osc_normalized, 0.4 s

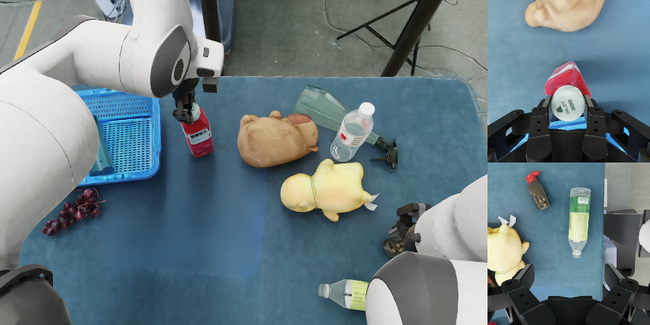R 328 -259 294, -2 1 -100, -100 1 2, 85. L 651 132 193, -3 1 -100, -100 -1 3, 36. Camera 245 -33 860, 39 5 -92, 6 -100 -2

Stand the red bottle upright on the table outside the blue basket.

[0.000, 0.000, 0.000, 0.000, 0.000, 0.000, -1.00, -0.001, 0.003, -0.057, 0.000, 0.000, 0.000, 0.82]
